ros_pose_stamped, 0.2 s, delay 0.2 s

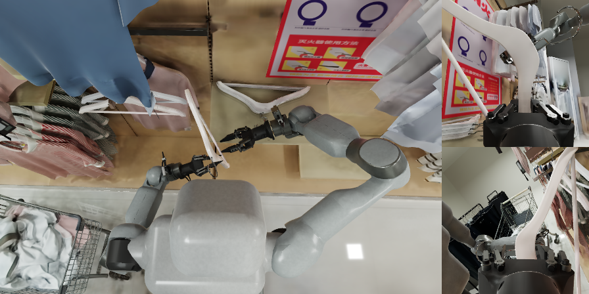R 375 -38 263, -28 93 -26, 84 10 -54, 64. L 365 -24 134, 23 -92 30, -97 -25 -4, 24. Camera -9 -47 1312, 34 2 -94, 2 -100 -1
right_pose: {position: {x: 0.3750, y: -0.0381, z: 0.2626}, orientation: {x: -0.638, y: -0.470, z: -0.207, w: 0.574}}
right_gripper: {position: 0.0640}
left_pose: {position: {x: 0.3649, y: -0.0244, z: 0.1341}, orientation: {x: 0.458, y: -0.372, z: 0.646, w: 0.484}}
left_gripper: {position: 0.0243}

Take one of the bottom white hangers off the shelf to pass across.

right_pose: {position: {x: 0.3749, y: -0.0381, z: 0.2626}, orientation: {x: -0.638, y: -0.470, z: -0.207, w: 0.574}}
right_gripper: {position: 0.0653}
left_pose: {position: {x: 0.3379, y: 0.0354, z: 0.1778}, orientation: {x: 0.497, y: -0.275, z: 0.710, w: 0.415}}
left_gripper: {position: 0.0000}
